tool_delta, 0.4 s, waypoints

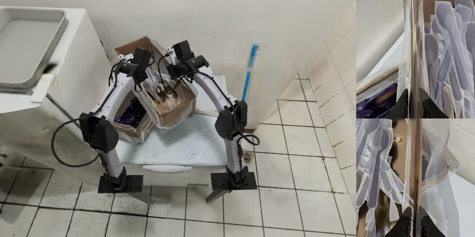R -37 704 652, -39 72 58, 84 1 55, 11. L -233 704 613, -38 71 59, 85 1 53, 12. Camera 1021, -2 88 48, 100 2 0

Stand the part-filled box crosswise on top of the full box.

R488490547503499494489 L481479532506499493488
